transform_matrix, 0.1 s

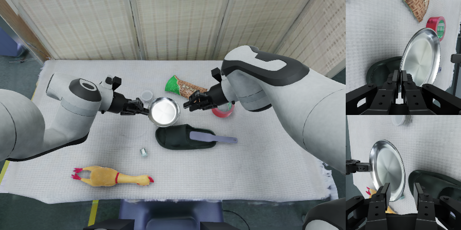R 518 -79 182, -7 74 -67, 6 -67 -74, 32. L 503 104 152, 6 -74 -67, 6 -67 74, 4. Camera 194 -10 832, 40 0 -92, 3 -100 1
right matrix: 0.996 0.056 -0.066 0.518 0.087 -0.666 0.741 -0.079 -0.002 -0.744 -0.668 0.182; gripper: 0.032
left matrix: 0.996 0.063 0.063 0.503 0.089 -0.668 -0.739 0.104 -0.004 0.741 -0.671 0.152; gripper: 0.004

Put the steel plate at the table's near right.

right matrix: 0.996 0.056 -0.065 0.520 0.085 -0.666 0.741 -0.070 -0.002 -0.744 -0.669 0.171
left gripper: 0.000
